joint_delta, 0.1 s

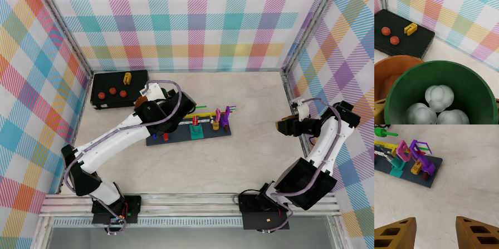R joints -41 77 74 -82 -50 -64, 256 -355 241, 54 54 -64, 51 -82 -25, 36. L joints -55 89 93 -63 -57 -72, 315 107 316, 84 26 -48, 42 -87 27, 75. Camera -163 1 960, 50 1 -87, -1 -100 -1

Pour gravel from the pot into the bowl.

R500500500500500500499 L533479514498606465460
